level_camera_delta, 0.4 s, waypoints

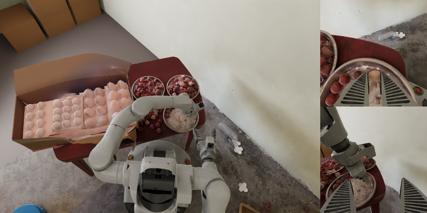R 300 1127 494, 9 35 93, 100 0 -9, 119. L 272 1277 671, 27 91 33, 40 20 -90, 29. Camera 1328, 2 87 50, 100 -2 0

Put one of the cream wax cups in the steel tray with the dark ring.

L498502501500500500496
